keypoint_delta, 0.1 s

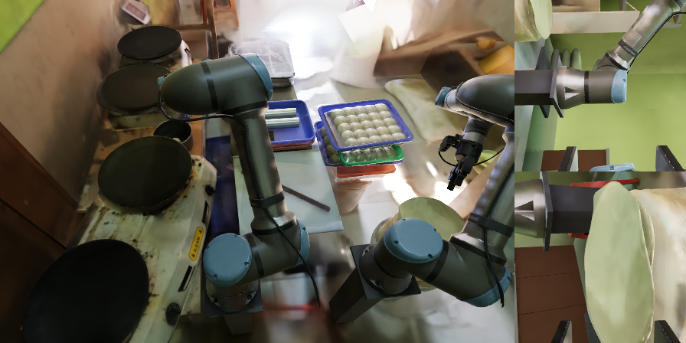R 719 881 602, -49 37 -79, 20 93 31, 62. L 21 725 707, 71 0 -70, 0 -100 0, 60. Camera 1013, 0 80 61, 100 0 0

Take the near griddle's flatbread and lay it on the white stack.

R504488505498493498501508503 L500500500500495500500504500
